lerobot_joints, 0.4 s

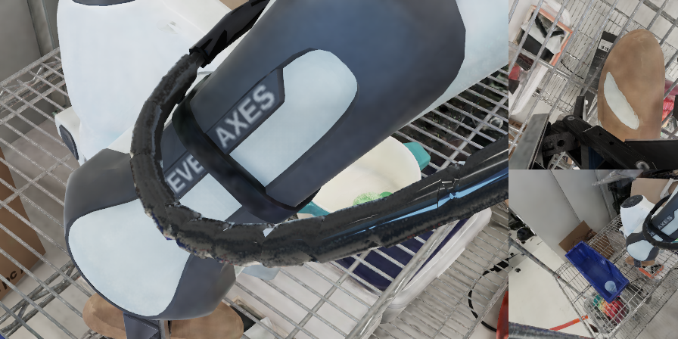R joints 11 49 -2 -99 2 148 -27, 650 107 29, 1 0 -100, -58 82 0, 85. Camera 341 336 606, 46 -51 -72, -74 -67 0
{"j1.pos": 11.1, "j2.pos": 49.1, "j3.pos": -1.8, "j4.pos": -99.0, "j5.pos": 1.7, "j6.pos": 148.1, "j7.pos": -26.8, "grip.pos": 96}

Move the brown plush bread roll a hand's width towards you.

{"j1.pos": 11.2, "j2.pos": 37.4, "j3.pos": -2.0, "j4.pos": -103.3, "j5.pos": 1.2, "j6.pos": 140.5, "j7.pos": -27.0, "grip.pos": 100}
